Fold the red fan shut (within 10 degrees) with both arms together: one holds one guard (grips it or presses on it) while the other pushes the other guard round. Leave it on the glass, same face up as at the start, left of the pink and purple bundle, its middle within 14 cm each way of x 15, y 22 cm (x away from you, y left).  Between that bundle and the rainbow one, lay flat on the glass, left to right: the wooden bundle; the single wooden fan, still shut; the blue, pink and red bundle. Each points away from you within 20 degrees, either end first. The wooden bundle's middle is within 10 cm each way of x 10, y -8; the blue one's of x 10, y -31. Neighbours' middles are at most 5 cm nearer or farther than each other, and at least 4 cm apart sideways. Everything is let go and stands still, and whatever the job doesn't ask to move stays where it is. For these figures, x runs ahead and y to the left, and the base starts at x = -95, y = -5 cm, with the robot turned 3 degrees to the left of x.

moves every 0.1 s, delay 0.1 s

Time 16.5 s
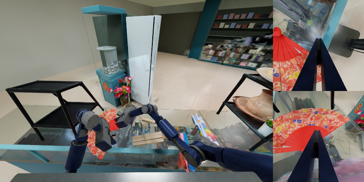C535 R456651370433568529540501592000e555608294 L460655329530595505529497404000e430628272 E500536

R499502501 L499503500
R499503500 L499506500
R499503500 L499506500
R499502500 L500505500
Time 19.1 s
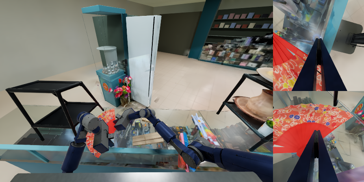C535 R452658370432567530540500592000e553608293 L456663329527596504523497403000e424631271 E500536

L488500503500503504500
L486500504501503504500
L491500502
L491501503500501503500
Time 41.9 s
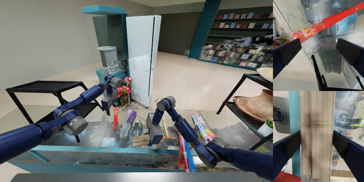C535 R516660335486599498491501600066e574615295 L445646390489599507467503405085e425575319 E500536

R500500500500500500483
R500500500500500500482
R500498500
R500495500
R500482500
R500469500
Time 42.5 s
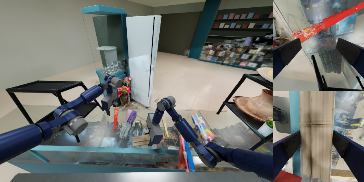C535 R517659335487599498491501600066e574614295 L445646390489599507467503405085e425575319 E500536

R500462501
R499460501
R499477501
R500494500
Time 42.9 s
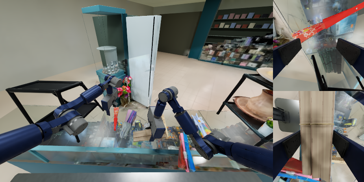C535 R518644335488599498491501600066e572608300 L445646390489599507467503405085e425575319 E500536

hold
hold
R500500502500502500490e500500500
R499499505500507500490e498500500
R499497510500512500490e496498500
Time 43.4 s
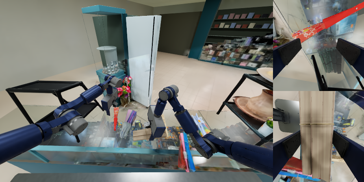C535 R517643336487599499494501600066e571608301 L445646390489599507467503405085e425575319 E500536

R500496514501518500490e494497501
R500495518501523500490e492496501
R500495520500527500490e489495501
R501494522500531500490e488494501
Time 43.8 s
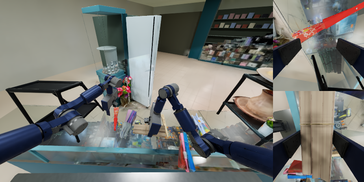C535 R518642342488599503524500597066e568606301 L445646390489599507467503405085e425575319 E500536

R502493522500532500490e488493502
R504493522500533500490e488492502
R505493521500535500490e487492501
R506494519500534500490e487492500
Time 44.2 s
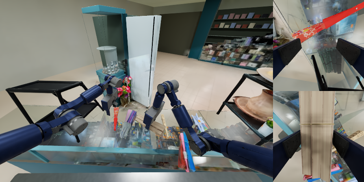C535 R519639350491599507563500578066e564604302 L445646390489599507467503405085e425575319 E500536

R506495518500533500490e487492500
R505495516501532500490e488492500
R505495513501530500490e489493500
R506496511500526500490e490493500
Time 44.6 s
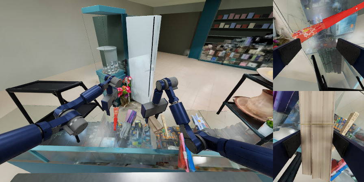C535 R522637359497599512595499530066e558600302 L445646390489599507467503405085e425575319 E500536

R506497509500522500490e491494500
R505498507500518500490e493496500
R503499505501513500490e496497500
R501499502501507500490e498499499
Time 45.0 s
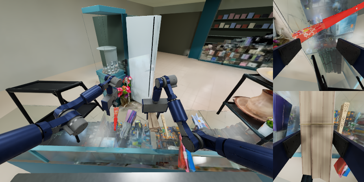C535 R524636362501599513600499499066e554598302 L445646390489599507467503405085e425575319 E500536

Re499499500
hold
hold
hold
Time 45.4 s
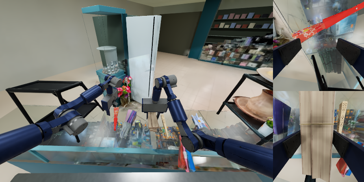C535 R525636362502599513600499495066e554598302 L445646390489599507467503405085e425575319 E500536

hold
R500515501
R500529500
R501535498
R501535500
R500535499
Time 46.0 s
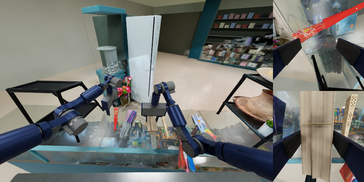C535 R524645362501599513600500495066e555602299 L445646390489599507467503405085e425575319 E500536

R500535499
R500524499
R500512499
R500506500
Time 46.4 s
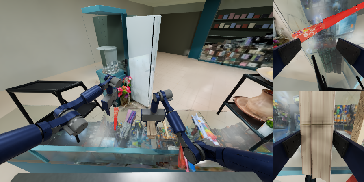C535 R524659362501599513600499495066e556608295 L445646390489599507467503405085e425575319 E500536

R500504500
R500502500500500500520
R500501500500500500520
R500500500500500500510
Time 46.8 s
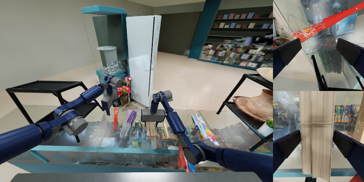C535 R524660362501599513600499495081e556608295 L445646390489599507467503405085e425575319 E500536

hold
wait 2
R500485500
R500470500
R500465501
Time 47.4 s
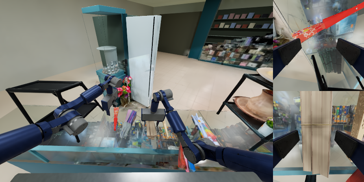C535 R524656363502599514600499495085e556607296 L445646390489599507467503405085e425575319 E500536

R500466500
R500480500
R500495500
hold
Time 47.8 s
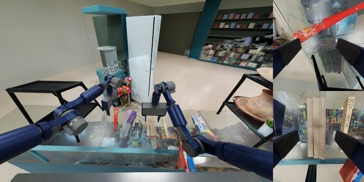C535 R525645363502599515600499494085e555603299 L445646390489599507467503405085e425575319 E500536

hold
R502500499499501501500e501500500
R508500495e504504499
R516500490498503501500e508510496
R523500485497504502500e511514494
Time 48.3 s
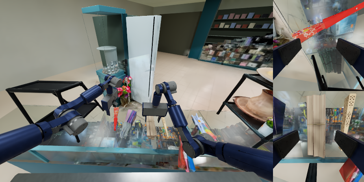C535 R526644361500599513600501493085e556604298 L445646390489599507467503405085e425575319 E500536

R530501479497505503500e515519492
R535502473497505502500e519522489
R538501468497505502500e520522487
R540501463497506501500e521523485
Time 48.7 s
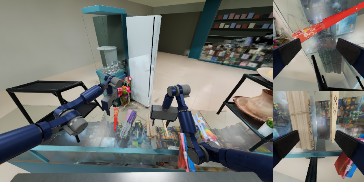C535 R539644351498600509599504486085e563612294 L445646390489599507467503405085e425575319 E500536

R538501460497505500500e521522484
R538501457497504500500e522521482
R536501457498504499500e522519482
R530501459499503498500e520517482
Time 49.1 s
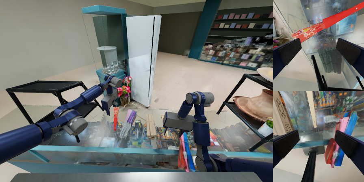C535 R555644334497600505598504479085e571621287 L445646390489599507467503406085e425575319 E500536

R526501460e518515483
R521501466499501498500e515511486
R516501475e511508489
R509500486e506504494
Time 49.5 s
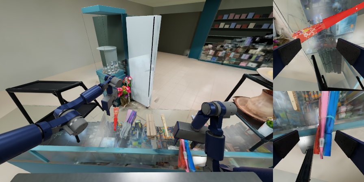C535 R565645318500600503597501476085e578626281 L445646390489599507467503406085e425575319 E500536

R503500495e502501498
hold
hold
hold
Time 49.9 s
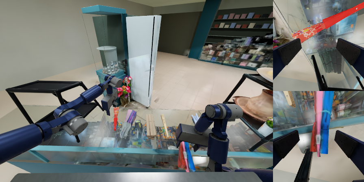C535 R566645316500600503597501476085e580628279 L445646390489599507467503406085e425575319 E500536

hold
R506514500498501500500
R511528501496501500500
R508520500
R503519499
R500523500
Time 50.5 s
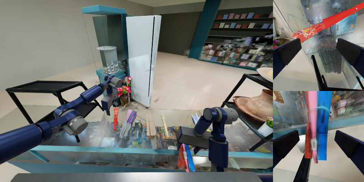C535 R569653315500600499597500475085e581631274 L445646390489599507467503405085e425575319 E500536

R500519499
R500510500
R500506500
R500503500500500500460
